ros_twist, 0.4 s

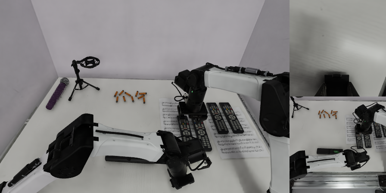R 336 -184 93, 4 -1 -100, -4 100 -1, 62. L 129 -140 14, 10 -32 -94, -96 -29 0, 30. Camera -176 7 670, 76 0 -65, 1 -100 2

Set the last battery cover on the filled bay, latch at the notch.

right_twist: {linear: {x: 0.000, y: 0.000, z: 0.000}, angular: {x: 0.00, y: 0.00, z: 0.00}}
right_gripper: {position: 0.062}
left_twist: {linear: {x: 0.003, y: -0.006, z: 0.092}, angular: {x: -0.08, y: -0.02, z: -0.02}}
left_gripper: {position: 0.025}
